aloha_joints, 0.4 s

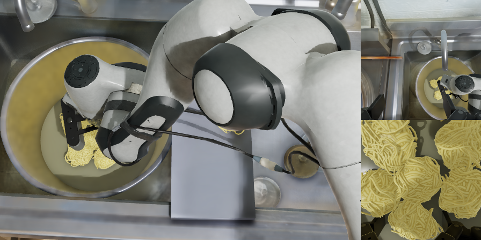R joints 30 68 18 -93 -45 149 -26, 390 142 -210, 1 -9 -100, 97 26 -2, 86. L joints 3 -63 6 -161 3 124 8, 350 355 385, 46 0 -89, -3 -100 -2, 90. Camera -39 -14 950, 38 1 -92, 3 -100 0
[0.049, -1.101, 0.110, -2.802, 0.060, 2.173, 0.134, 1.00, 0.522, 1.186, 0.323, -1.632, -0.788, 2.592, -0.457, 0.96]

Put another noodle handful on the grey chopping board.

[0.049, -1.101, 0.110, -2.802, 0.060, 2.173, 0.134, 1.00, 0.519, 1.175, 0.324, -1.647, -0.787, 2.590, -0.456, 0.96]
